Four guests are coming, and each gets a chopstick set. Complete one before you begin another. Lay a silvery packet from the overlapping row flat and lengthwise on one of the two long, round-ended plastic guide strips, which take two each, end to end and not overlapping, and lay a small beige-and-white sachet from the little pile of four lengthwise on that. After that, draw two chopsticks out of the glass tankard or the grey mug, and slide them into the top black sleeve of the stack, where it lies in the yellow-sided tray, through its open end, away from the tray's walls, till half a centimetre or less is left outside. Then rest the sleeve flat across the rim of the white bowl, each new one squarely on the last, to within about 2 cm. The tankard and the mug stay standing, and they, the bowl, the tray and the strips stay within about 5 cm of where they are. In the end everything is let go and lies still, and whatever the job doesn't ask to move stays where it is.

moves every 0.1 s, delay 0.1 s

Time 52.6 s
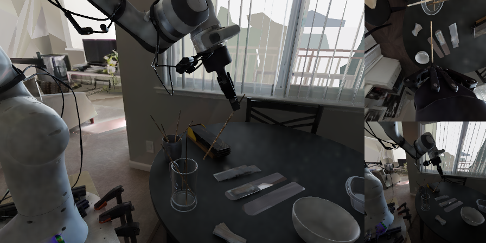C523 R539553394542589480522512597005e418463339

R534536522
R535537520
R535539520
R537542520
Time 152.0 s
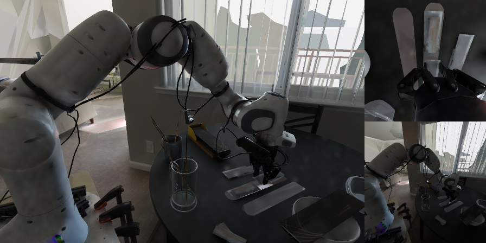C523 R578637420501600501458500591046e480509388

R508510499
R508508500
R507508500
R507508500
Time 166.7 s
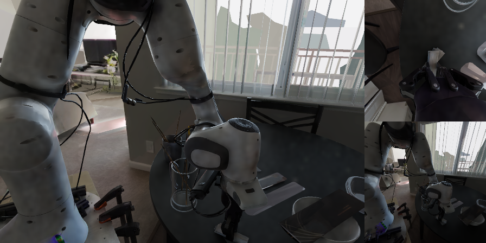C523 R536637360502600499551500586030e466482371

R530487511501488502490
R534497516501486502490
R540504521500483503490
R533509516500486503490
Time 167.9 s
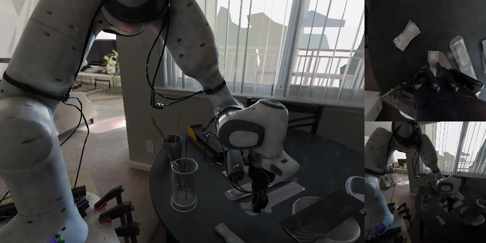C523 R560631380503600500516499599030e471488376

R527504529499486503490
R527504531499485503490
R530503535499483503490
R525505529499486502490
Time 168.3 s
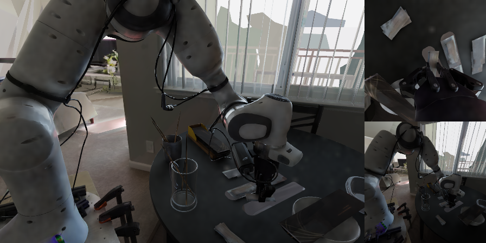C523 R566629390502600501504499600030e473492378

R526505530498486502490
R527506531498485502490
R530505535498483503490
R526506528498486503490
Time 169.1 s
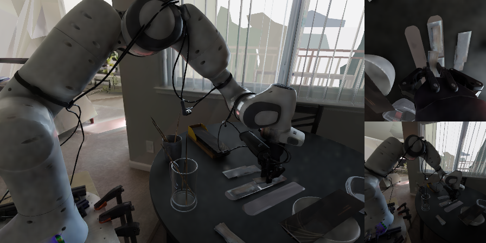C523 R579627410502600501478500597030e478501383

R525515525498487502490
R523519520498488502490
R522521518499488503490
R520521516499490503490
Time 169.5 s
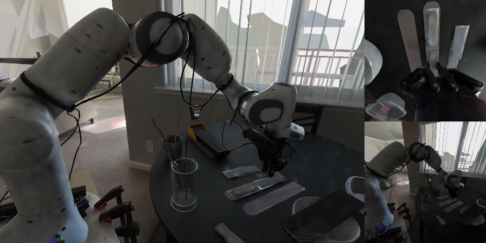C523 R584628419502600501467500594030e481508386

R518519513499491502490
R515515506499494502490
R511515501499496502490
R508515498499497502490
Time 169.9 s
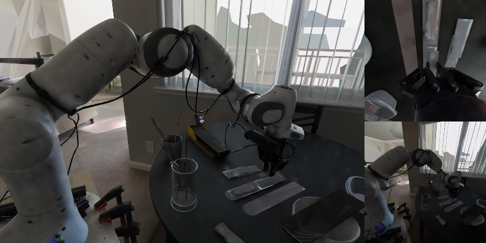C523 R587632424502600500460501592030e483515387

R506516496500498503490
R505517496500498503490
R504518496500498503490
R504517496500498502490
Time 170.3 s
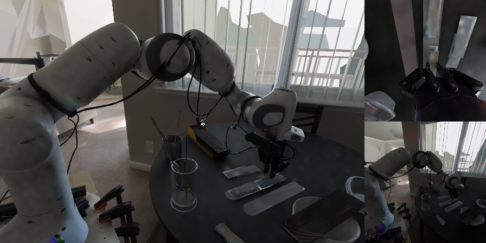C523 R588634424502600500460501592030e484518387

R503514497
R504511497
R505509498
R505508498
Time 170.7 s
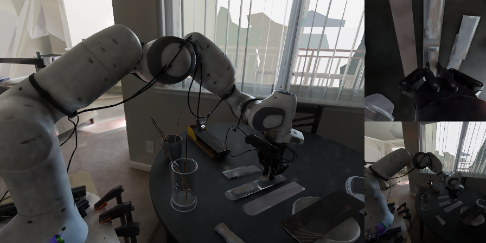C523 R588636424501600500459501591030e485519387

R505508497
R505508497
R504507497
R503505497
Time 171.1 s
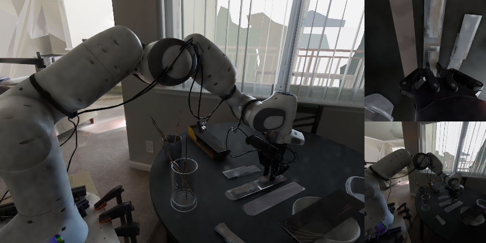C523 R588637424501600500459500591030e486520387

R501502499
hold
R498498502
R498498501
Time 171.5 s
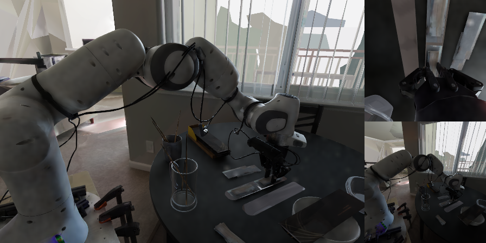C523 R589639423501600500458500591030e487522386

R498499500
R498500499
R498500499
R498500499
R498500499
R498500499
R498500499
R498500499
R498499499
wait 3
R500498499
R500498499
R500498499500500500514
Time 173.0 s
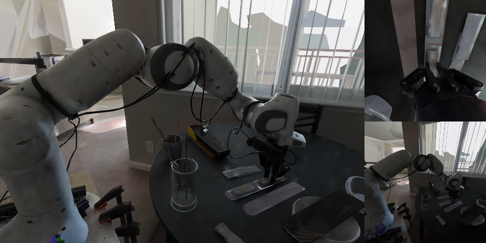C523 R589639424500600500458500591030e487522386

R500498500500500500513
R500492500500500500513
R500486500500500500505
R494473497498507499500
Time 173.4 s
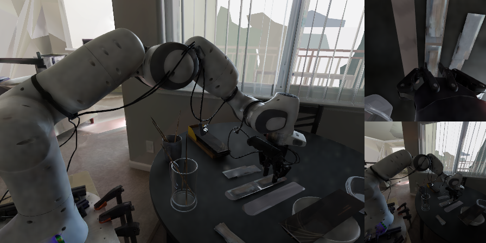C523 R589638424501600500458500591043e486521386

R488463494497513499500
R478454491496520498500
R469450488495524498500
R462449485495526497500
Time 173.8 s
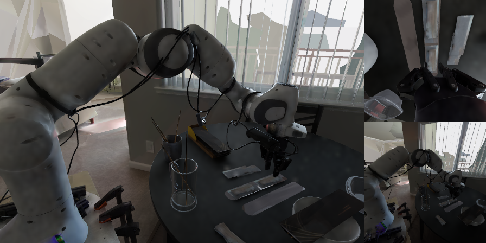C523 R588628422503600497469504595043e482513387

R458450483496527496500
R457452482496527495500
R457453481497527494500
R458455482497527493500
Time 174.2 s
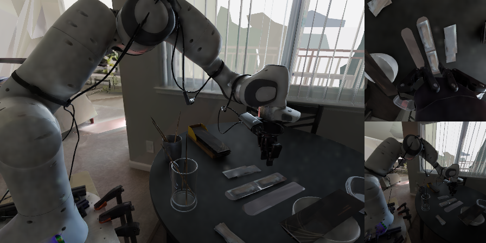C523 R578613417505599490495510599043e471498388

R458456482498526492500
R457457483498526492500
R457458483498526491500
R456460483499526491500
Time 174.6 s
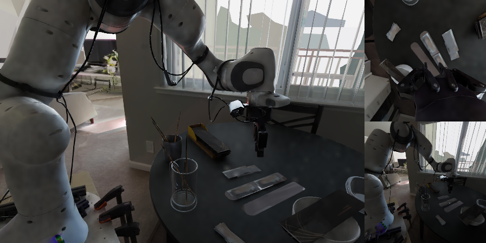C523 R567599411508598484523514596043e459484386

R455461484499525490500
R453464483500525490500
R452465483501525489500
R453468484501524489500
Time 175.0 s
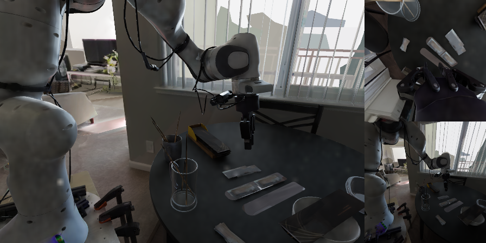C523 R554589404512597477548515586043e446474378

R455470485502523490500
R463476489503518492500
R464476488502518492500
R463476486502518491500
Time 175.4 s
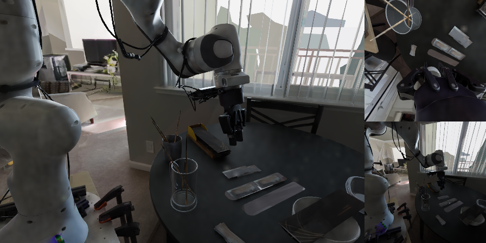C523 R542583398515595474567510574043e437467364

R469477488501516492500
R466477488502517492500
R464476487502518491500
R470478489502516491500
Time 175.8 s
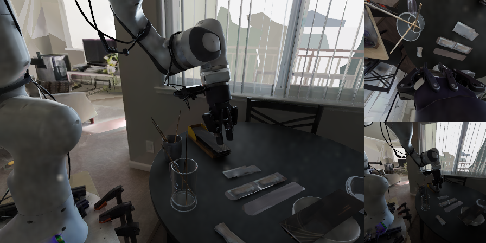C523 R531579393517594470579505562043e432464351

R468478487502516490500
R470478485502517490500
R472479484501516490500
R482481488501512492500
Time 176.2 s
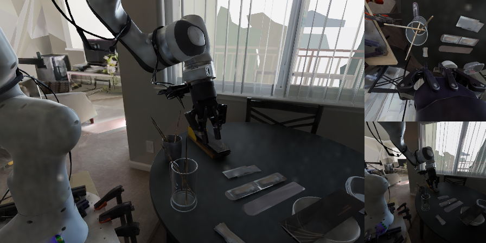C523 R520576389519593467587499549043e426464339

R487483490501510493500
R490485490501509494500
R492486491501509494500
R493486492500508494500
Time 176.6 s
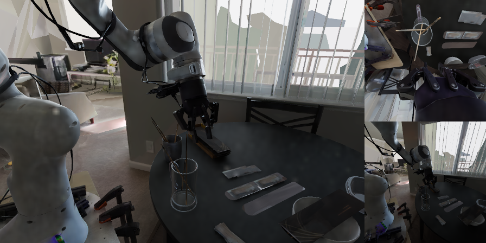C523 R514574386520592466591494540043e422465331

R495486493500507494500
R497487493500507495500
R498487494500506495500
R499487494500506495500
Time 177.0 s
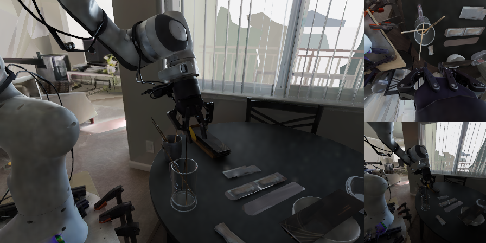C523 R510573384521591465593492535043e419465328

R499487494500506495500
R502488495500504496500
R504488496500503497500
R507488497500502497500
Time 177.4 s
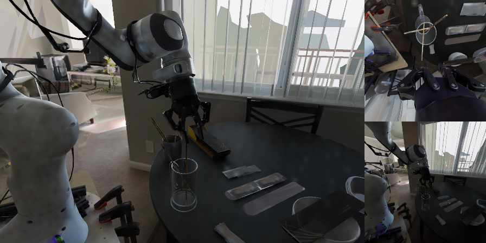C523 R508573383522591465594490532043e417466326

R508489498500502497500
R508489499500502497500
R508489499500502497500
R508490499
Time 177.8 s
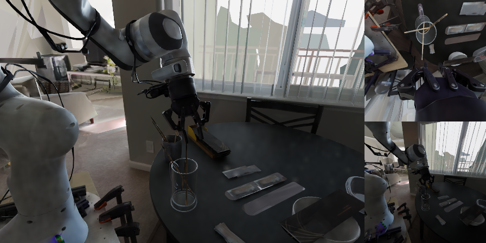C523 R508572382522591465594489531043e416466325

R507492500
R505495500
R503497501
hold
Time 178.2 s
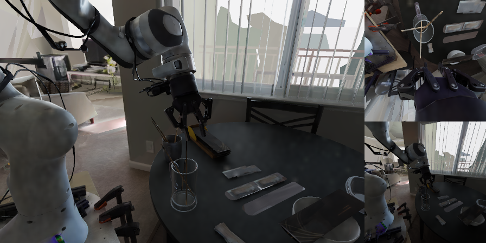C523 R509570382524591465594487530043e415466325

hold
hold
hold
hold
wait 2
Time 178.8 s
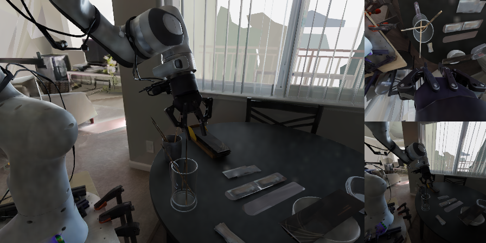C523 R509570382524590465595487530043e415466325

hold
hold
hold
hold
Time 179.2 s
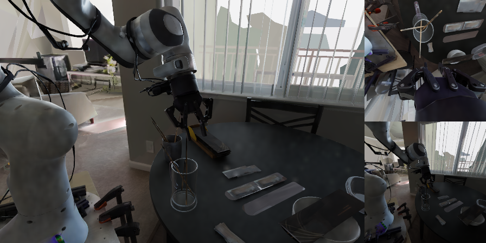C523 R510570382524590464595487530043e416466326

hold
R490512501
R480524501
R474532501
R474540501
R480541501
R486538500
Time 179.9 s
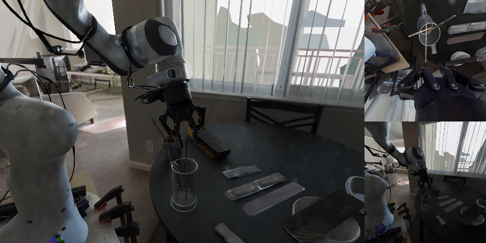C523 R503577382522590463595488529043e416466327

R490534499
R494524498
R498521498
R501518498
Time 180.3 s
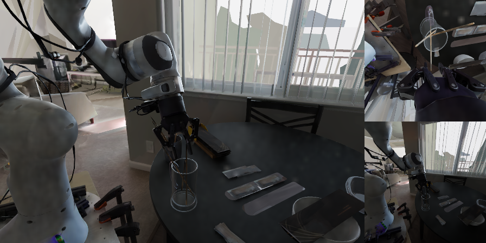C523 R500586382523590462595489530043e417465329

R503518497
R503518497
R502517497
R502517497
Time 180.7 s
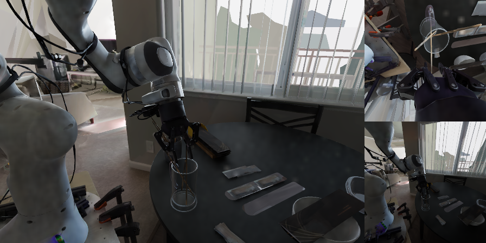C523 R501589382523590463595488530043e418464332

R502516497
R501514497
R501511498
R500509498
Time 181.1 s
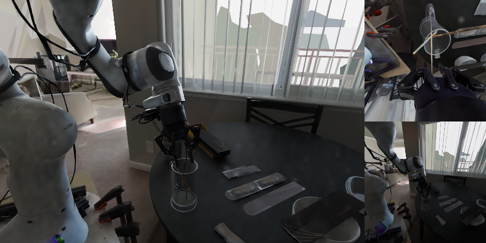C523 R501592381523590462595488530043e420464335

R500507499
R500506498
R500505498
R500505498
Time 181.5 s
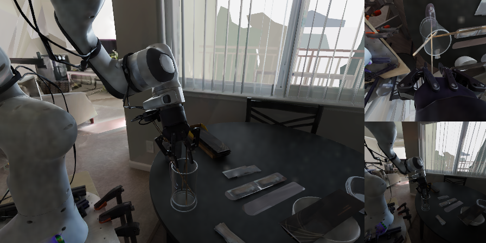C523 R501593382523590462595488530043e420464335

R499505498
R499503499
hold
hold
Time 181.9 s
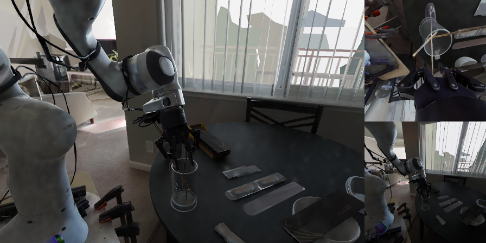C523 R501594381524590464595487530043e420464335

hold
hold
hold
hold
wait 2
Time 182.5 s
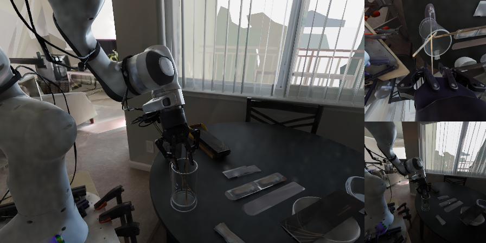C523 R501594381524590465595487530043e420464335

hold
hold
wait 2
R499500499500500501460
R499500499500500501460
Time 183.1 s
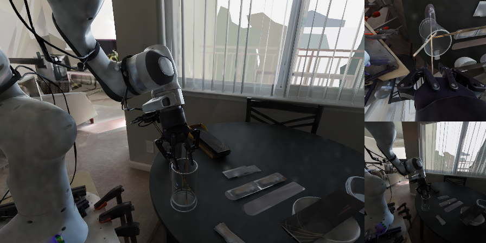C523 R501594381524591465595487530041e420464334

R499500499500500501461
R500500500500500501471
R500499500500500501480
R500499500500500501489
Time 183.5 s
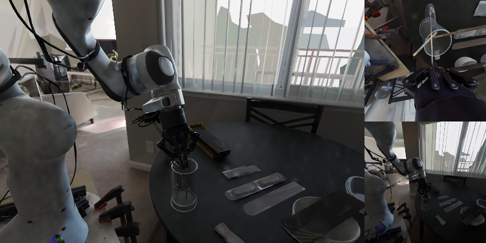C523 R501594381524591465595487530008e420464334

hold
hold
R500488495
R500477489
R500457480
